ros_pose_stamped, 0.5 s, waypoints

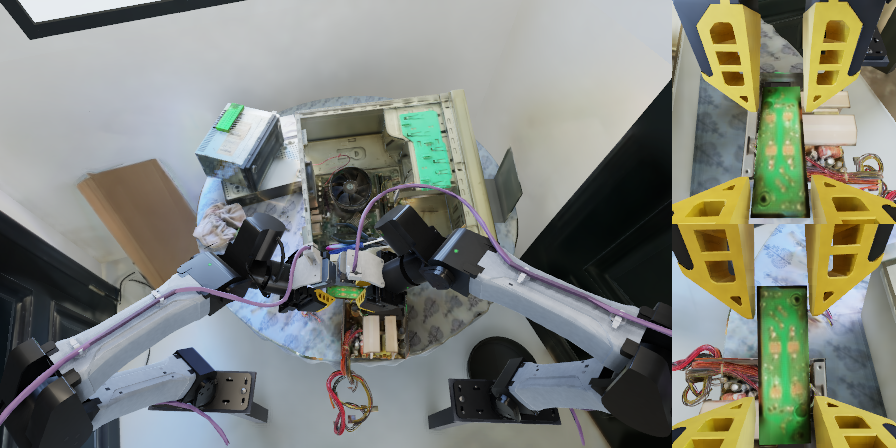R 163 -13 180, -1 60 -80, 100 0 -1, 26. L 162 49 183, 2 -83 -55, -100 -3 1, 26. Camera -100 18 861, 52 3 -85, 3 -100 -1
right_pose: {position: {x: 0.1626, y: -0.0129, z: 0.1801}, orientation: {x: -0.673, y: -0.669, z: -0.221, w: 0.227}}
right_gripper: {position: 0.0261}
left_pose: {position: {x: 0.1618, y: 0.0487, z: 0.1831}, orientation: {x: 0.633, y: -0.613, z: 0.336, w: 0.333}}
left_gripper: {position: 0.0261}

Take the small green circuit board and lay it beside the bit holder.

right_pose: {position: {x: 0.1626, y: -0.0129, z: 0.1802}, orientation: {x: -0.671, y: -0.671, z: -0.220, w: 0.227}}
right_gripper: {position: 0.0482}
left_pose: {position: {x: 0.1616, y: 0.0479, z: 0.1842}, orientation: {x: 0.631, y: -0.612, z: 0.338, w: 0.335}}
left_gripper: {position: 0.0207}
